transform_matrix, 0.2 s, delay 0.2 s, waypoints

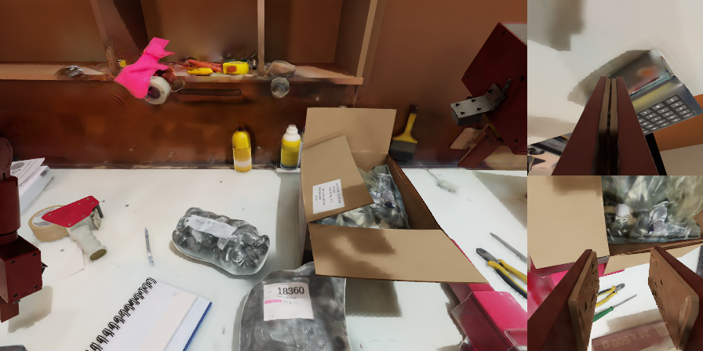R 492 -294 374, 35 -2 -94, 93 -8 35, 27. L 417 448 91, -32 16 -93, -47 -88 1, 0. Base. Camera 170 -2 535, 84 0 -54, 0 -100 1
right matrix: 0.079 0.935 0.346 0.492 0.997 -0.076 -0.024 -0.294 0.004 0.347 -0.938 0.374; gripper: 0.027
left matrix: 0.823 -0.471 -0.317 0.417 -0.443 -0.882 0.160 0.448 -0.355 0.008 -0.935 0.091; gripper: 0.000
base: 0.000 0.000 0.000

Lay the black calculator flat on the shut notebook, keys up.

right matrix: 0.090 0.936 0.340 0.492 0.996 -0.086 -0.027 -0.293 0.004 0.341 -0.940 0.374; gripper: 0.026
left matrix: 0.820 -0.473 -0.322 0.417 -0.445 -0.881 0.158 0.448 -0.359 0.014 -0.933 0.091
base: -0.001 -0.001 0.002
